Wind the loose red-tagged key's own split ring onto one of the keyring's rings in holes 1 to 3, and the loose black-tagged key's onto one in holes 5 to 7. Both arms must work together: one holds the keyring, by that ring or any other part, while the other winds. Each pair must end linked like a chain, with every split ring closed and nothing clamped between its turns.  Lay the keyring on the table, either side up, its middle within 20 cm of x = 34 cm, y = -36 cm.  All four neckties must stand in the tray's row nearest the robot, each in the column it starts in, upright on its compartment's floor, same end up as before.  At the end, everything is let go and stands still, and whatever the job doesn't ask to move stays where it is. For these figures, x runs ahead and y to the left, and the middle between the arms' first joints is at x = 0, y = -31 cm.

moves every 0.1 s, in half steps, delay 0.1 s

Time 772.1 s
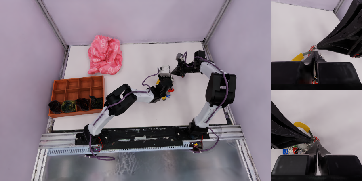C562 R556712397414544527531501595002 L554711394535514593590467472002

L496514501
L496514501
L496514501
L496514501
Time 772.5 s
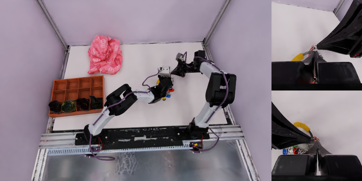C562 R556712397415544527531501595002 L554711394534514593590466472002

L496514501
L496514501
L496512501
L496512501
L496512501
L498512501
L498512501
L498512501
L498510501
L498510501
L498510501
L498510501
L498510501
L498510499
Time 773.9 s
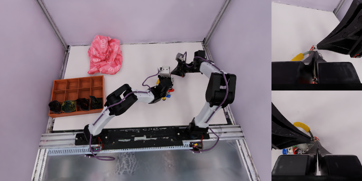C562 R556712397415545527531501595002 L554711395534513593590466472002

L498510499
L498510499
L498508499
L498508499
L498508499
L498508499
L498508499
R501498504 L498508499
R502498508 L498508499
R503498510 L498508499
R504498513 L498508499
R505502515 L497510497
R505504517 L499512496
R507504515 L498512494497500505499
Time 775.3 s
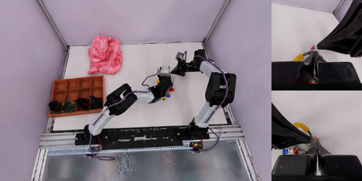C562 R556711398415545526531502595002 L553711395534513593590465472002

R506504513 L500510494
R507504510 L500510494
R507504510 L500510494
R507504510 L500510494
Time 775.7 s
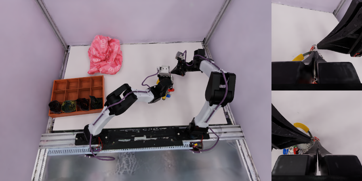C562 R556711398415545526531503595002 L553711395534513593590465472002

R507504510 L500510494
R507504510 L501508496
R507502510 L501506496
R513514509503504495499 L500490500
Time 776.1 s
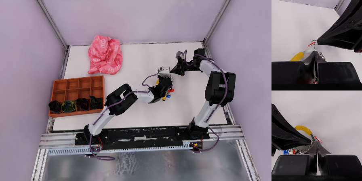C562 R554709399412541525528503596002 L552719394533521592592472473002

R516524505499506490499 L509452501510500486499
R514526506499504490499 L519418507516500476499
R514526504499504490499 L521414508515500474499
R514524504499504490499 L519416509515500474499
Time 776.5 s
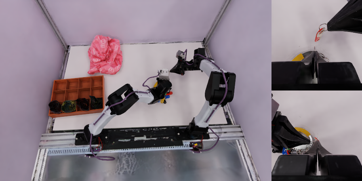C562 R554709399412541525528503596002 L550724394531525592594476475002

R512520505500504492499 L518418511515500474499
R509514501500502494499 L517422509514500477499
R506510498 L515430508513500479499
R501508496 L512446507510500484499
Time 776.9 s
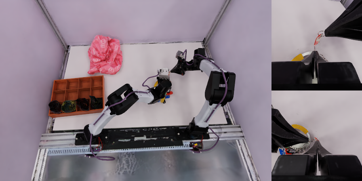C562 R556711400414544526530502595002 L551718395532519593592471474002

R499506496 L509466503505500490499
L507486502
hold
L502504499
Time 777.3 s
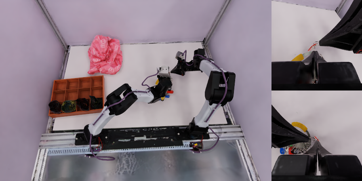C562 R556712400414545526530502595002 L552713395533515593591467473002

L501506498
L501508498
L501508498
L501508498
L499508498
L499510498
L499508498
L499510498
R498498499 L499508498496502495499
R496498499 L499508498495502489499
R494498500 L498508499492502481499
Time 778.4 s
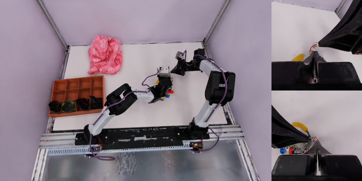C562 R556712400414545526530502595002 L553712395533514593590466473002

R492498502 L498510499490502476499
R492498502 L496510499490502474499
R491498505 L495510497489502472499
R490498503 L493508498491502469499
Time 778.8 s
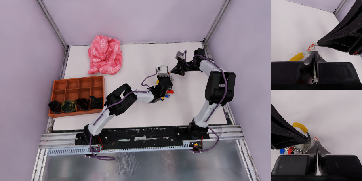C562 R556712400414545526530501595002 L553713395534515593587457475002

R488498502 L492506500491502469499
R488498502 L493504498492504475499
R490498501 L496502499495504483499
R492498500 L495500497498504488499
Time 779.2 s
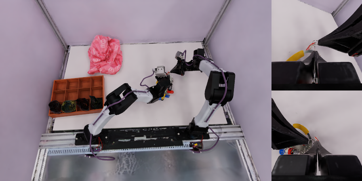C562 R555712400414544526530501595002 L553714395535515593582448478002

R494498500 L497500497500504492499
R494498500 L495500497500504494499
R494498500 L495500497500504494499
R496498501 L496500499
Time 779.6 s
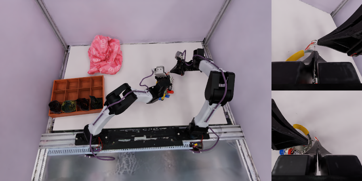C562 R555712400414544526530502595002 L553714395536514592581446477002

hold
hold
hold
hold
